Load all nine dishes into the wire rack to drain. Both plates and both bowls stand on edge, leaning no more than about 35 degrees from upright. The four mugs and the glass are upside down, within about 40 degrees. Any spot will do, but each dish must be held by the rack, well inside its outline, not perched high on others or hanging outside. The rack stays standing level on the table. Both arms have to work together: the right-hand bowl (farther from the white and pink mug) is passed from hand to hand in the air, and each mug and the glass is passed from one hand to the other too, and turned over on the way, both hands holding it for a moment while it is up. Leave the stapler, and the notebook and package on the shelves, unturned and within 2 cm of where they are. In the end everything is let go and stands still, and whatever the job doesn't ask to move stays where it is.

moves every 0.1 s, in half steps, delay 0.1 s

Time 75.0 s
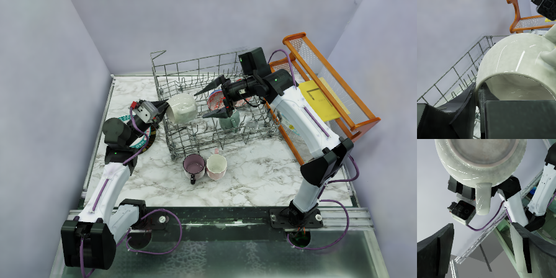C560 R497643356410544497536569437067 L473652370570478568571531437006

R500450479512496516500 L487442494522490485495
R500448479512494516500 L484448497519490488495
R502454480512494513500 L484454497516490488495
R501466487509496511500 L486458498513490488495
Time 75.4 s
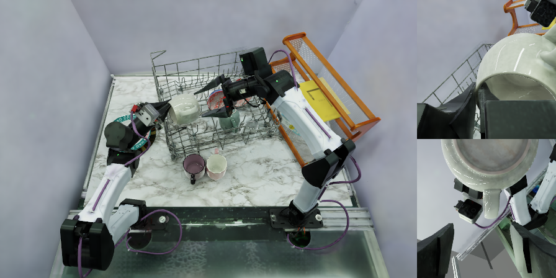C560 R496639355409541497534571438067 L474650369570474566571532437006

R498484496506498505500 L487462497513492488495
R497496503 L490470496511494491495
R499502504 L493482499507496495495
R499504504 L497494500
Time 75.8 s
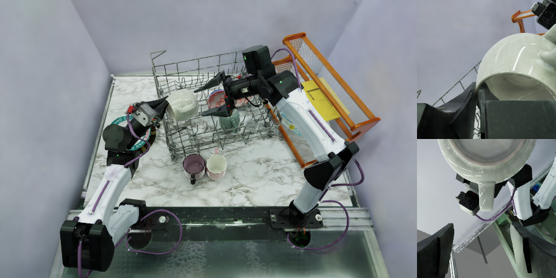C560 R496636353407537497532574441067 L472645368567467567575532442006

R499504504
R499504504 L501504501
R499504504 L501504501
R499504504 L501504501
R499504504 L501504501
R499504504 L501504501
R499504504 L501504501
R499506504 L501504501
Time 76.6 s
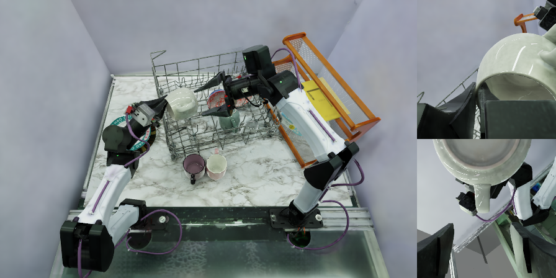C560 R496635353407537497532575441067 L472644368566465567575532443006

R499508504 L501504501
R499508504
R499508504
R500506503
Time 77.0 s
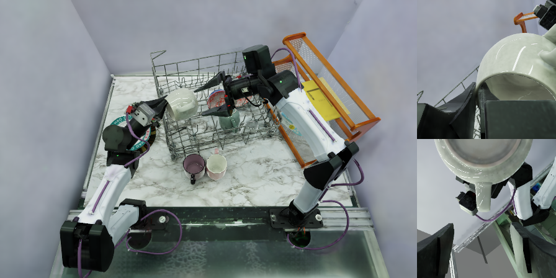C560 R496636353407537497532574441067 L472645368566466567575532442006

hold
hold
hold
hold
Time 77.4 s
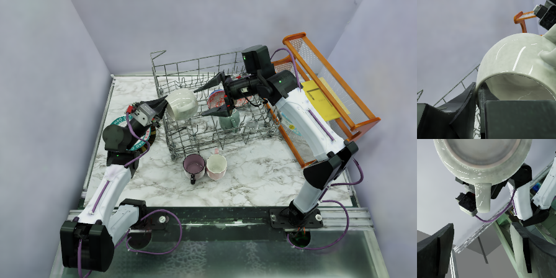C560 R496636354407538497532574441067 L472645369566466567575532442006

R485508502
R469514505
R468514506
R463516505499498499500
R465514506
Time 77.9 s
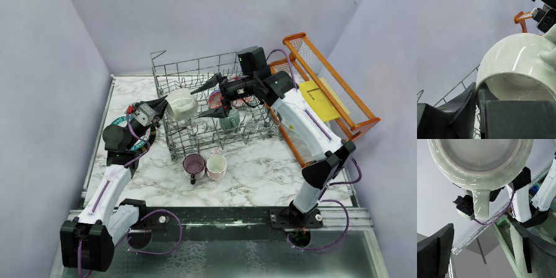C560 R493638353408539496533574441067 L472645369566467567575532442006

R466508505
R469502502500500503500
R477494501
R480494504500500503500
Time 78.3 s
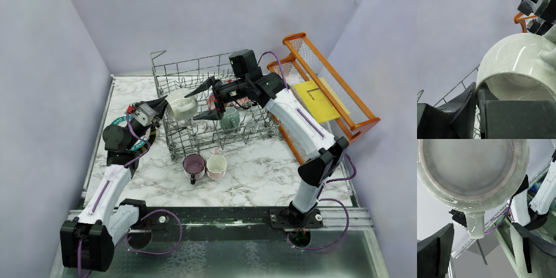C560 R489641353409540494536572440067 L472645369566467567575532442006

R479496506
R476498503
R477500499
R483496501
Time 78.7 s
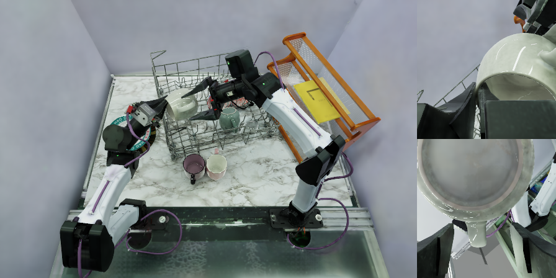C560 R487642353409540493536572440067 L472645369566467567575532442006

R489492504
R492494506
R493494505
R493494505
R493494505
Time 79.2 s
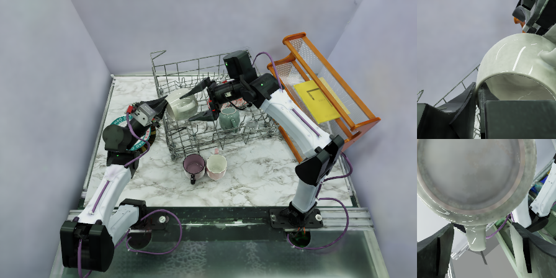C560 R486642353409540493536572440067 L472645369566467567575532442006

R493496505
R496496502
hold
hold
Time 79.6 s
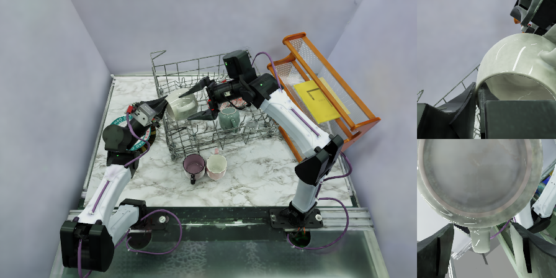C560 R485642353408539494535572440067 L472645369566466567575532442006

hold
hold
R501498499501498499460
R500498500501498499460
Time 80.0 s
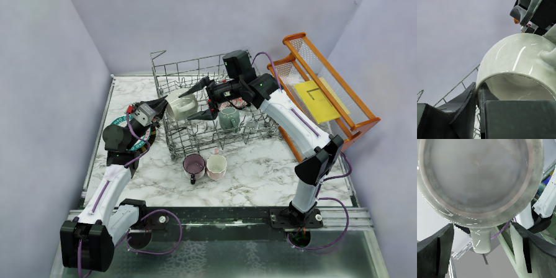C560 R485641353408539494535572440061 L472645369566466567575532442006

R501500499500498500460
R503506497499498499472
R503510497497498497476
R501506499499498499486 L503502497
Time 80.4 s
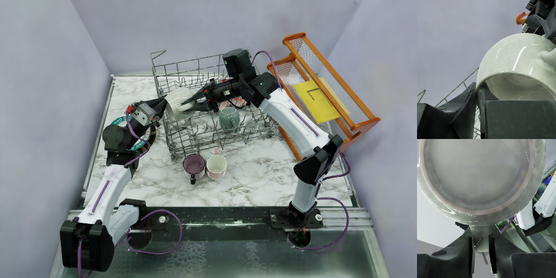C560 R485640354408539494535572440016 L471644369565466568576532444006

R503506497501498499486 L503502497
R503506497501498499486 L503502497
R503506497 L504502498
R501506499 L503502497
R501506499
R501506499
R501506499
R501506499
R501506499
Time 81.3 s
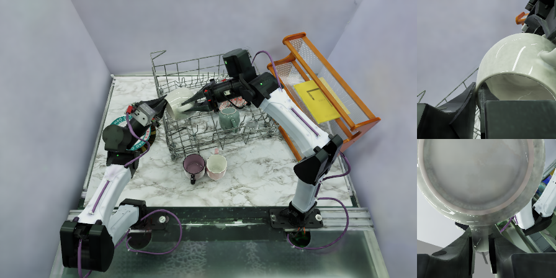C560 R485641353408539494535572440015 L472644369565466568576533443006

R500504500
R500504500
R500504500
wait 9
L500500500501500499523
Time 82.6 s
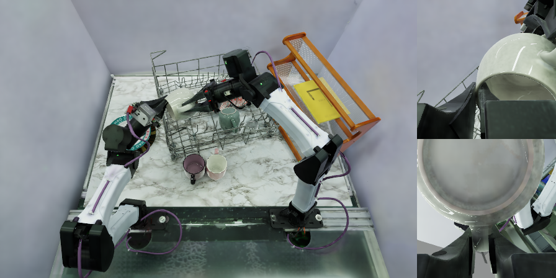C560 R485641353408539493535572441015 L472645369566466567575533443006

L500500500501500499523
R525512514505498494490 L486520477493504502519
R553512528512494492490 L469546459483504507500
R585526549527494481490 L441582455483492528500
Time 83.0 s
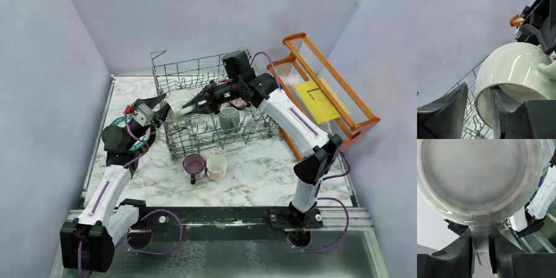C560 R486644353409542493538574445016 L472644366568466565574530439028

R612536567539498474490 L417616470483476546500
R624536568551496470490 L418662502471470560500
R622522549562488472490 L429708526456470565500
R614510534566480471490 L432736541440472565500
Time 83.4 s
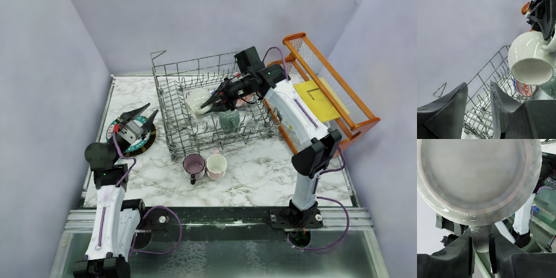C560 R502656364419558499552572454016 L461645357565472571574546451028

R608510532566476471490 L428738535442470566500
R609512537566476468490 L423726523445472569500
R609516546563476465490 L423718515446476570500
R609514552562474464490 L418712508443476570500
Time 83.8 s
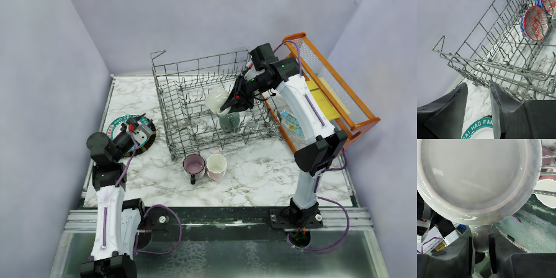C560 R519664368431572507570569481016 L452666362557501582567558453028

R607510555560474462490 L415704499442478571500
R606508559559472461490 L413688490443482573500
R609506561557474457490 L408676483445484574500
R608504569557474457490 L406662476446488573500
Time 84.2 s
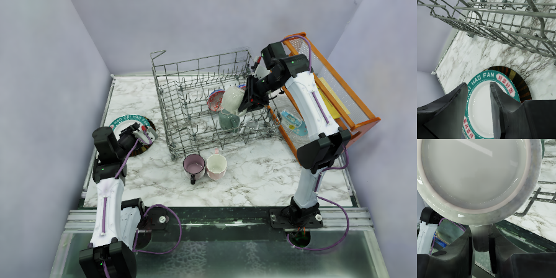C560 R536671374447583516585553507016 L441688365541533585555565448028

R609500576557474457490 L409652470446492570500
R607498581555474456490 L417640470449494564500
R604498587555476456490 L426628469452498557500
R591508584549480460490 L446618468456500544500
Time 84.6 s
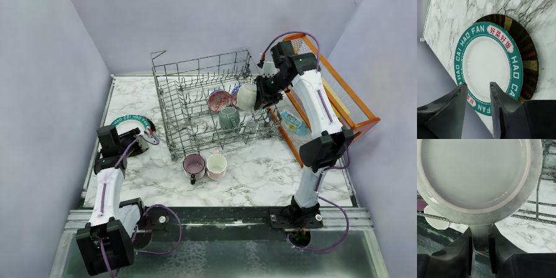C560 R552676382464590526591528530016 L429704365522557579541568439028

R581516577542484468490 L464614465458504532500
R557516556531492480490 L478590464467506522500
R536508537528498490490 L491572465473508516500
R516482530527504500490 L496560465478508513500
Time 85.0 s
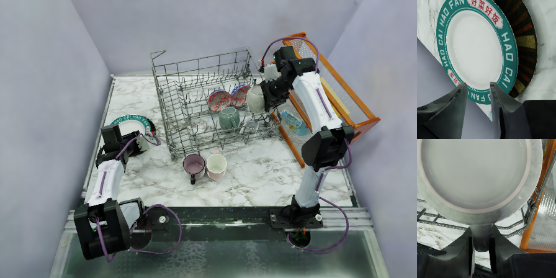C560 R564688388478594528590508542016 L423713365512568572534565432028

R505456528529506507490 L501556466479508508500
R499430531532508509490 L504556466479508506500
R498426530530510511490 L505558464479508506500
R499428526528510511490 L506552466480508504500
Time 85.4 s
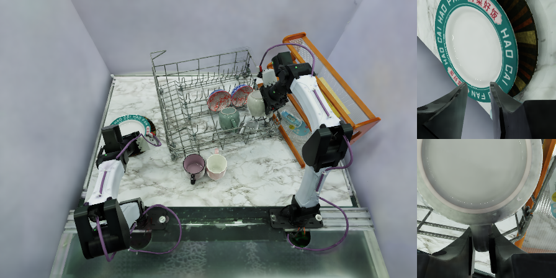C560 R565693388481594527589505545016 L422715365511569571532565431028

R499430523528510511490 L504536474483506504500
R499432523526510510490 L503518484490504502500
R498444520522510509490 L502508491
R497464516513508506490 L501502496
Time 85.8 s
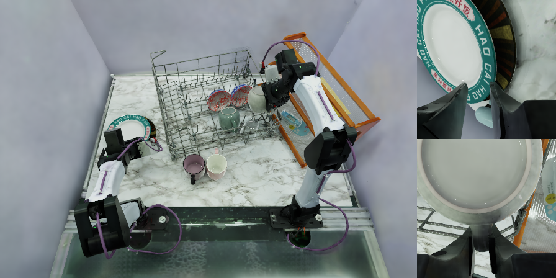C560 R565687389480591535590503544016 L423720361511575566529561426028

R495490512504504504490
R498510506
R499516501
R499516501
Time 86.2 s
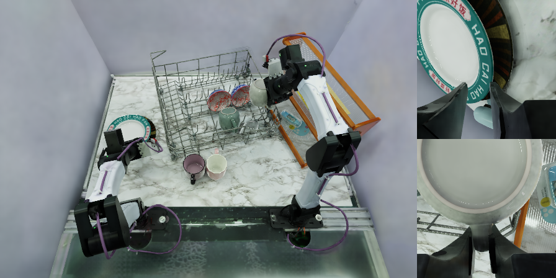C560 R565682391478589541591503542016 L423721361511575565528560425028

R499514501
R497514500
R497514500
R499514501
R497512500
R499508499
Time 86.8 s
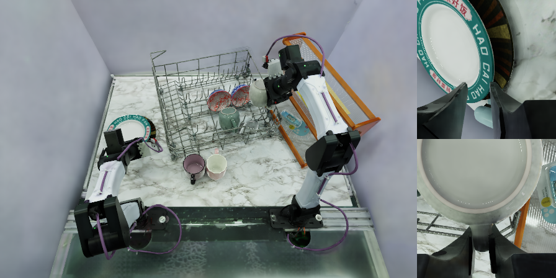C560 R565683391479589540591503541016 L423720361511575565528560425028

hold
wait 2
R501516499495500493490 L498504509
R501534501492500488490 L495510514504500501500
R501560508492500488490 L493520520
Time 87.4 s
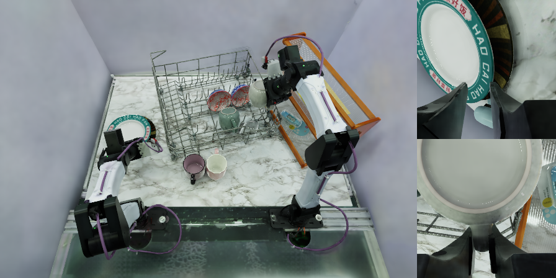C560 R565684392479589539591504541016 L423721361511575565528560425028

R501582514492502488490 L492528525
R501598508491500489490 L490528529
R499600504490500491490 L489522530507500501500
R499584504493500493490 L489514528507500501500
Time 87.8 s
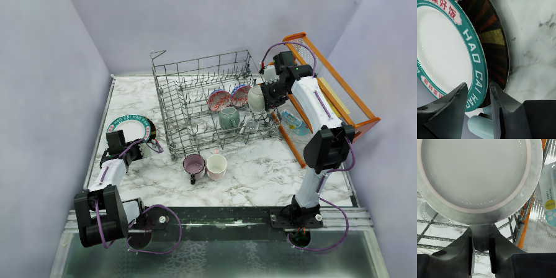C560 R565694392482592535591503541016 L422726362512576564528559424028

R500570503495500493490 L490508526507500501500
R500558500497500495490 L490506523507500501500
R500552497497500495490 L491506519
R500550494495500493490 L491506516
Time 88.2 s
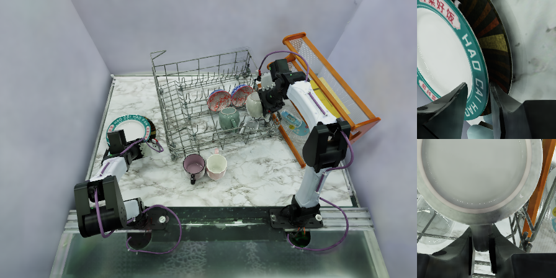C560 R565703393482593532591503541016 L422729364511576564528560425028

R501544493495500493490 L492504515
R501542493494500492490 L494504513
R501540490493500493490 L494504510501500499500
R502542489493500493490 L495506509
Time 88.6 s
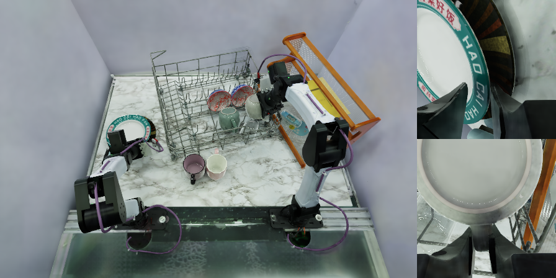C560 R565706393483593532591503541016 L421730366511575565528560425028

R503542484493500493490 L495506509
R502542483491500492490 L496504510
R503534484493500493490 L496500510
R502528489493500493490 L495498509
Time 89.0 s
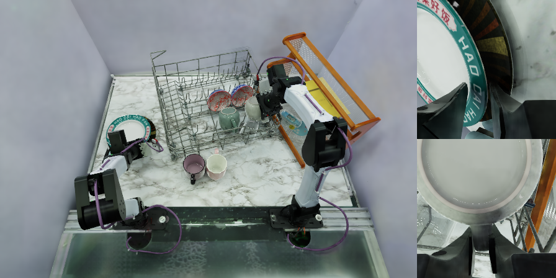C560 R565709393483594531591503541016 L421731366511576564529559425028

R503524487494500495490 L496498507
R503524487494500495490 L496498507
R503522487494500495490 L496498507
R502522486494500495490 L498498506
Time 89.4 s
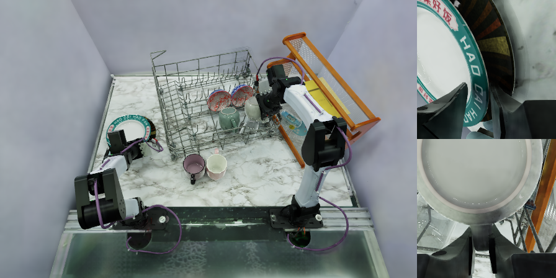C560 R565710393483594531591503541016 L421731366511576565529560425028

R502520486494500495490 L499498507
R501514490496500496490 L500496506
R501508496 L500496506
L500496503
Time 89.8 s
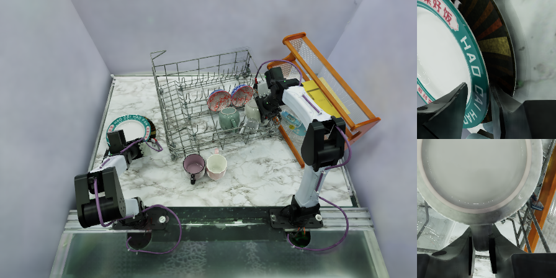C560 R565712391485595528591502541016 L420732366512575565529560425028

L500496503
L500496503
L500496503
L499496501
L499496501
L499496501
L500496503
L499496501
L499496501
L500496503
L500498503
L499498501
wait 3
R500500500500500500514 L499498501500500500484
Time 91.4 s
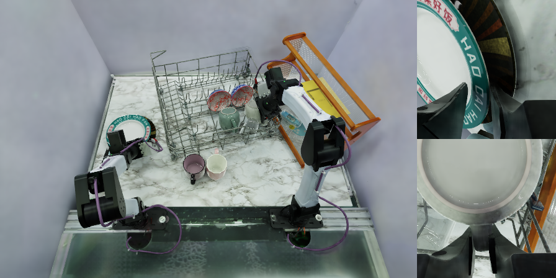C560 R565712391485595528591502541016 L420732366512575565529560425028

R500500500500500500514 L500498500501500501484
R500500500500500500513 L503502497500500500477
R501500493 L502504494500500500479
R501500493 L504506493500500500479
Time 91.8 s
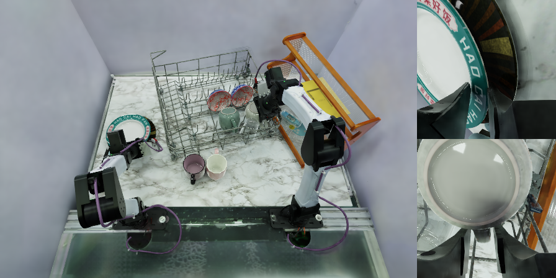C560 R565712392485594530591502541028 L420731367512575565528561426021

R501500493 L504508493499500499479
R510478474491500498500 L505492483487500497490
R516454455487500497500 L508476473477500493490
R507412453493502499508 L501436490475500492490
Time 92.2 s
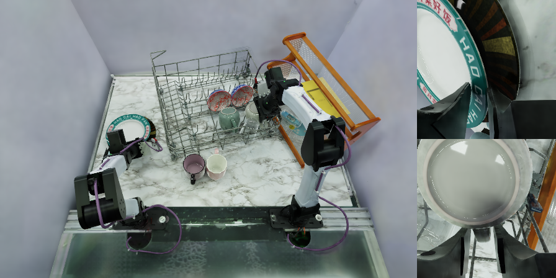C560 R565712391485595528591502541028 L420729367512575565528561426020

R496370462503504503508 L495414506474498490482
R459338471519504509506 L490418515470498489486
R429330469528504511500 L489438512461498484491
R396350448528500511500 L496470502451498480495
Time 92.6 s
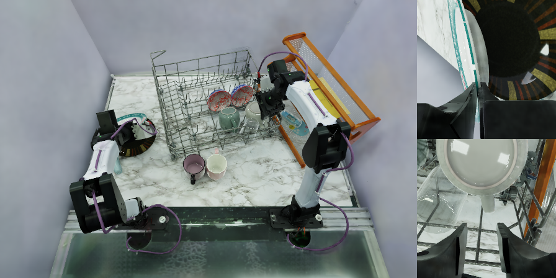C560 R563698388484594530592503539036 L417709376511575566527561426005

R381374435525498511500 L497478500448498478500
R381402424522500511500 L496480502449498479500
R382418419523502513500 L496478504449500479496
R383436412523502513500 L496480504451500480496
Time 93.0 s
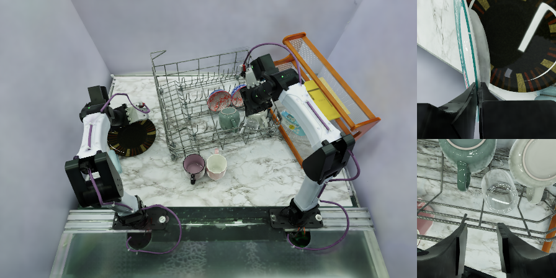C560 R542681378476588540589504546036 L415701382517585551532544416005

R382450406523502513500 L497480503453500480496
R384476405521500513500 L499478499458500481496
R383494409518500513500 L501474499462500482496
R386514418516500512500 L511456494470492479496
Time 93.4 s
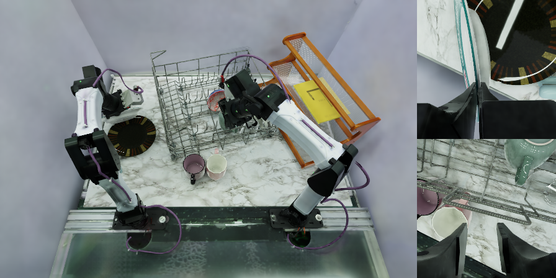C560 R521675361467583545585505553036 L412696389522591535535526410005

R386524423516500512500 L519438490477484477496
R401530439515500510500 L537414482488472471496
R415532451513500509500 L551398476497462468496
R439528475510504506500 L565396469500454460496
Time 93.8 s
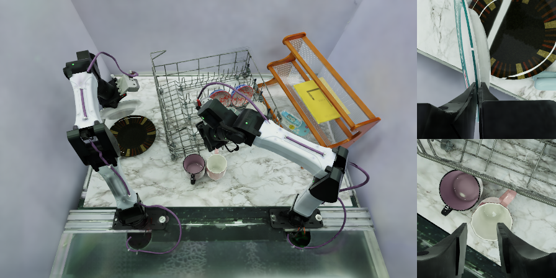C560 R503681344461580545580506559036 L412686392526591531542518411005

R457530491509506502500 L573400469502450456496
R476524506507506498500 L580392470506446454496
R488520511505506497500 L582376471511444454496
R495514512505506497500 L589354472518442452496
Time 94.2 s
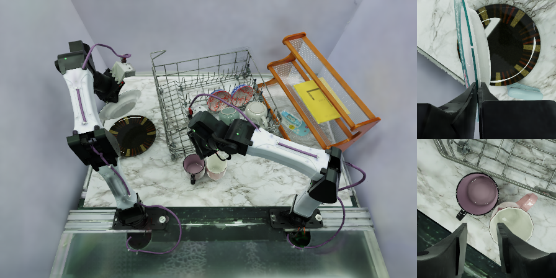C560 R497683341458578547580507560036 L418674390531587539565510425005

R496512510505504497500 L593340473525442450496
R498514509505504497500 L592336475530442451496
R499514507504504496500 L589340475531442453496
R500512506 L586342485535442454496
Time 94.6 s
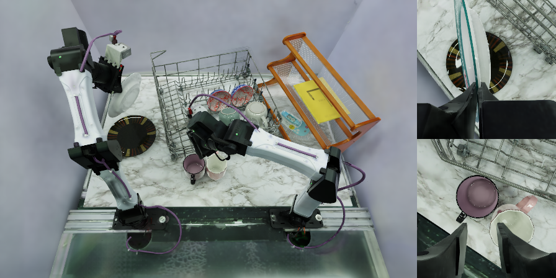C560 R497684342459577548581506559036 L428655387532577556585504447005

R499508504 L578342494541440456496
R500504503 L574342510547438459496
L572336521554436460496
L589354547554442460496
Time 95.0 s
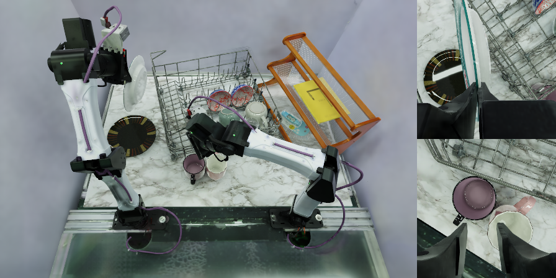C560 R496685342461578550582504558036 L441638384528564571595492470005

L603370567554448460496
L611410598546454460496
L609440621540458461496
L595482646533460465496
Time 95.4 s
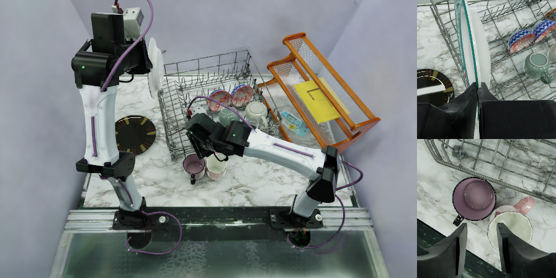C560 R496685342461577550582504558036 L461628388523551583597482484005

L588512660526460467496
L576540656522462472496
L574548649521466473496
L563554628523472477496
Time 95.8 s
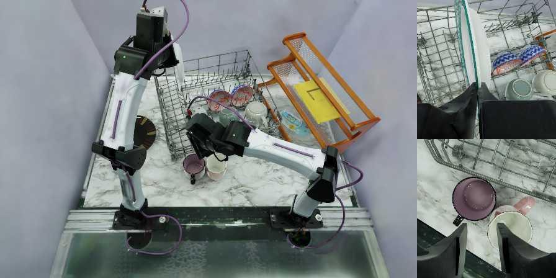C560 R496685342461577550582504558036 L476640406517551584597474497005

L560552610523476480496
L541532577523482483496
L522510554523484486496
L510476541528486487496
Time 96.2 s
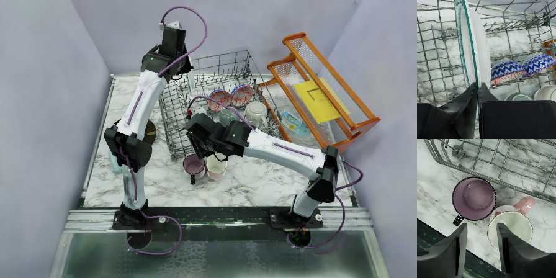C560 R496685342461577550582504558036 L483659417512556582596472505005

L503450532530488487496
L503428527533490487496
L502418525535490488496
L503420521532490488496
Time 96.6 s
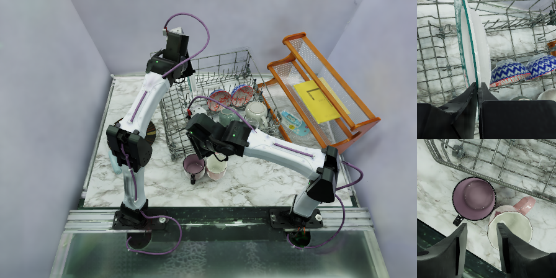C560 R496685342461577550582504558036 L484664419511557581596472507005

L500424518531490490496
L500428516528492490496
L502434513525496490496
L505446510521498492496
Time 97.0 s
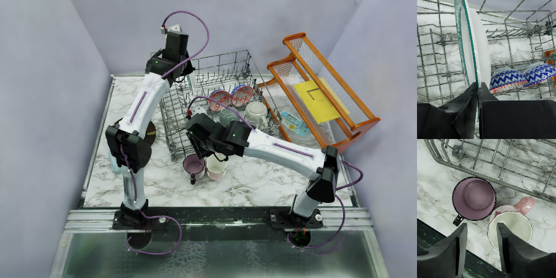C560 R496685342461577550582504558036 L483660420509552585595470508005

L506464511515500495496
L506488511508500497496
L508506509
L503516505
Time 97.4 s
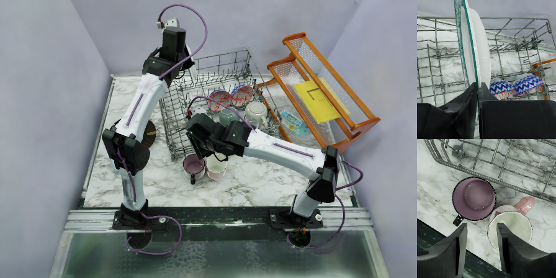C560 R496685342461577550582504558036 L484653421510543590594466506005

L503516503
L503514503
L503510503
L503508503
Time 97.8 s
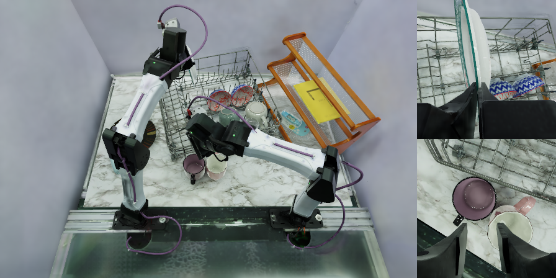C560 R496685342461578550582504558036 L484654421510544589594466506005

L503508503
L503508503
L503508503
L501508501
L503508503
L501506501
L501506501
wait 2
L500496497
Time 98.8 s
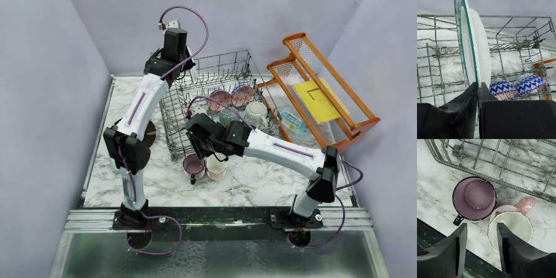C560 R496685342461578549582504558036 L484655422510544589594466507005

L500496497
L499500501
L496506507504502498496
L492520512
L488534513503502497496
L487540512504502496496
L478528513507500493496
